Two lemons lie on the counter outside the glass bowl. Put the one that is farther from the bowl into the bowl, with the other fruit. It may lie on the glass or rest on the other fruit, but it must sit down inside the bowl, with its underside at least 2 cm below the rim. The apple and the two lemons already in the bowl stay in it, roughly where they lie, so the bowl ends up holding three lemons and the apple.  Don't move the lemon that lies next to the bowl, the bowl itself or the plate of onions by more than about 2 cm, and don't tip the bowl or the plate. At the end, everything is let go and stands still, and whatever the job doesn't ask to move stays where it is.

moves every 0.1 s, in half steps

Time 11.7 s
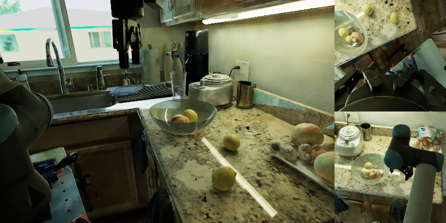C521 R475518376496600498485497401085

R523518493500504500500
R545534484501508498500
R582562472501510498500
R598578466501510498500
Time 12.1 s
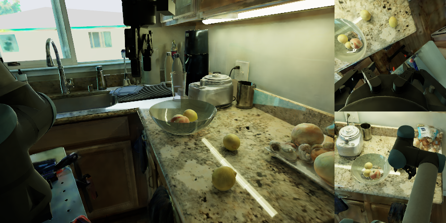C521 R485525372497600498480498402085

R611592461500510500500
R609592461500512500500
R609592461502512501500
R606594462502512501500
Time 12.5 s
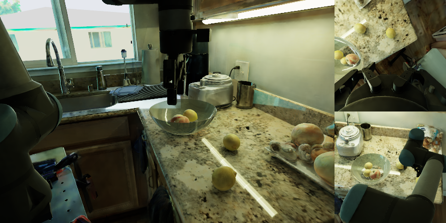C521 R506541366498600499473499404085

R604598463502510501500
R603600464501510498500
R598604466501510498500
R592610468501510498500
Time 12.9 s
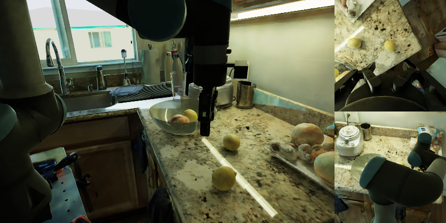C521 R525559359500600500467500405085

R569604475500510500500
R551596482500512500500
R524572491500508500500
R511560494
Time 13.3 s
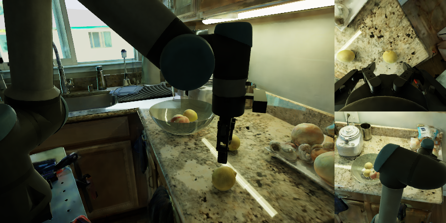C521 R534574356500600500462500407085

R499532497
R496518498
R494504499
R494504499
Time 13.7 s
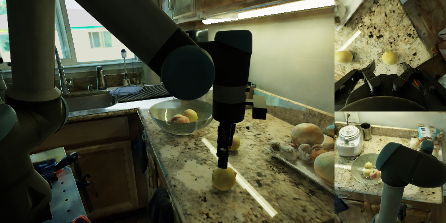C521 R534577356500600500462500407085

R496502500
hold
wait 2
R503520499502476501500
R506540496502452501500
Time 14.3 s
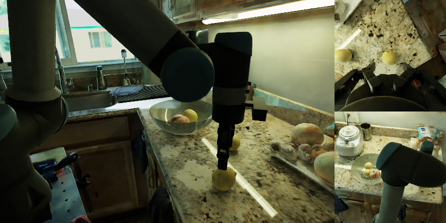C521 R534579356500600500469500405085

R506566496500432500500
R506574496500432500500
R503568499500446500500
R500552500500462500500
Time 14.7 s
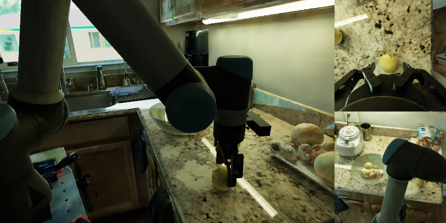C521 R535591356500600500507500400085

R498532499500482500500
R500520500500494500500
R500512500500500500460
R500508500500500500460
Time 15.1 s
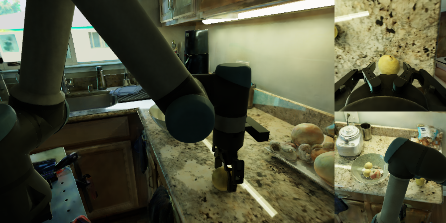C521 R535594355500600500512500401077

R499506502500500500460
R500502500500500500460
R500502500500500500460
R500502500500500500460
